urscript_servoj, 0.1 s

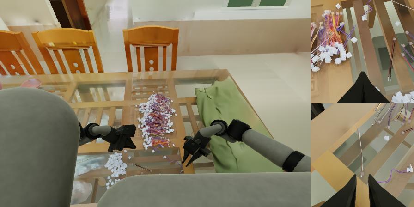R joints -2 46 -31 -108 -15 -21 -88, 309 -66 55, -50 50 -71, 71 70 -1, 16. L joints -17 64 -47 -100 6 -13 -53, 377 147 57, -10 -70 -71, -99 14 -1, 0. Torso joints 687. Base. Camera 63 58 654, 69 -1 -73, -2 -100 0
servoj([-0.0358, 0.8092, -0.5388, -1.8768, -0.2653, -0.3655, -1.5351]) # right
rq_move(209) # right
servoj([-0.2882, 1.1088, -0.8154, -1.7389, 0.1131, -0.2268, -0.9238]) # left
rq_move(255) # left
set_torso([0.687])
set_base([0.000, 0.000, 0.0000])

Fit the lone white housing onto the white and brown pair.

servoj([-0.0607, 0.7740, -0.6150, -1.8330, -0.3032, -0.3862, -1.5053]) # right
rq_move(210) # right
servoj([-0.2791, 1.1402, -0.8074, -1.7440, 0.1635, -0.2021, -0.8708]) # left
set_base([0.000, 0.000, 0.0005])
